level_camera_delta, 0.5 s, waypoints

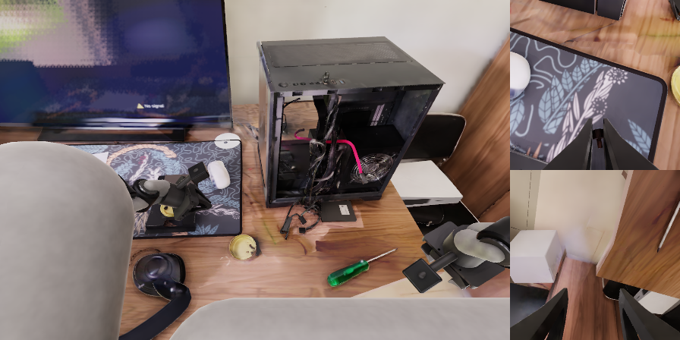R 379 501 215, 20 98 8, -41 1 91, 42. L -131 560 418, 67 70 25, 38 -2 -93, 9. Base. Camera 616, 0 71 70, 100 0 0

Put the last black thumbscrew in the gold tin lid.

R500500500500500500499 L436497502497499507494 B500500500
